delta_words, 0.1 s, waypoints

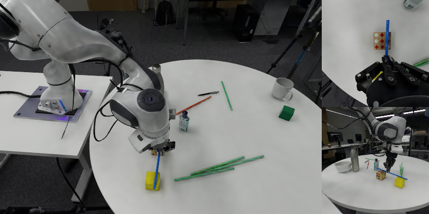R -6 662 437, 4 98 20, 99 -2 -13, 7. Camera 736, 0 69 72, 100 0 0

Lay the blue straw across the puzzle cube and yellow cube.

R left 1 down 4 near 6 tipnear 1 tipleft 1 close 7
